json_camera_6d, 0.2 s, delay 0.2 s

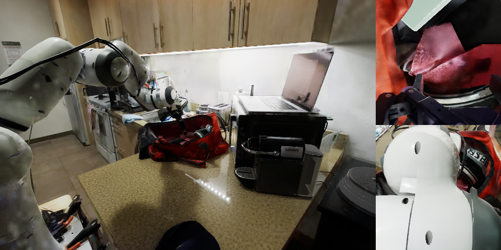R -23 39 1109, 31 83 46, -24 -40 88, 88. Camera 530, -2 -94 -33
{"arm": {"position": [-0.023, 0.039, 1.109], "rotation": [-0.917, 0.391, -0.078, -0.244, -0.397, 0.885], "gripper": 0.088}}

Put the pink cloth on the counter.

{"arm": {"position": [0.003, 0.091, 1.150], "rotation": [-0.891, 0.433, -0.140, -0.331, -0.403, 0.853], "gripper": 0.088}}
